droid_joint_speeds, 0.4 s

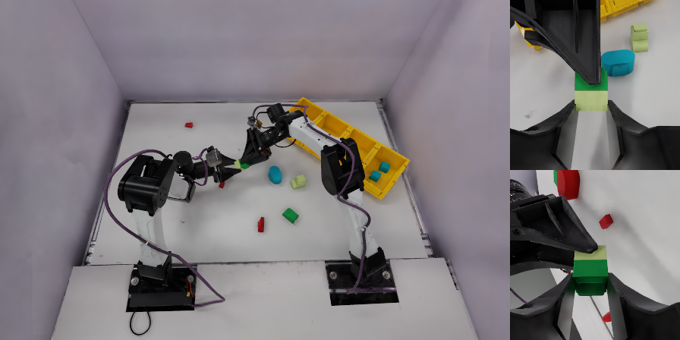R joints 26 139 116 -45 -57 19, 380 48 96, -18 84 -51, 22 -47 -86, 31. L joints -12 117 39 76 63 8, 366 81 86, 27 -96 -2, -96 -27 -11, 31. Camera -159 38 931, 51 -2 -86, -2 -100 1

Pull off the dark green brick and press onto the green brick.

[-0.06, -0.02, 0.03, -0.14, -0.02, -0.10, 1.00, 0.03, 0.01, -0.02, 0.04, 0.02, 0.00, 1.00]
